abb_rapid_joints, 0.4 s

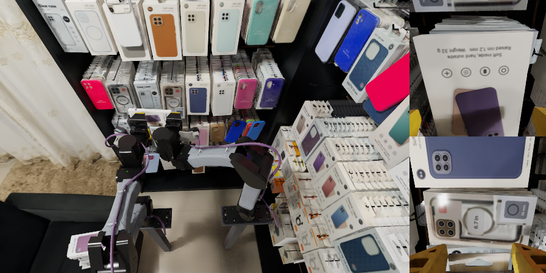R joints 63 93 58 25 71 99, 318 69 566, 99 -15 -6, -7 -1 -100, 49. L joints 2 38 21 16 6 -90, 302 203 564, 100 -7 -2, 2 0 100, 92. Camera -245 -3 1192, 60 -5 -80, -5 -100 2
T_ROB_R: MoveAbsJ [63.0,93.3,57.5,24.8,71.5,99.2], vmax, fine, tool0;
T_ROB_R: g_MoveTo 49.3;
T_ROB_L: MoveAbsJ [1.7,37.8,20.8,15.9,5.6,-90.1], vmax, fine, tool0;
T_ROB_L: g_MoveTo 91.9;

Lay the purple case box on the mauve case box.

T_ROB_R: MoveAbsJ [63.6,93.3,57.5,24.8,71.5,99.2], vmax, fine, tool0;
T_ROB_R: g_MoveTo 44.6;
T_ROB_L: MoveAbsJ [1.1,37.7,20.9,16.1,4.6,-90.1], vmax, fine, tool0;
T_ROB_L: g_MoveTo 93.0;
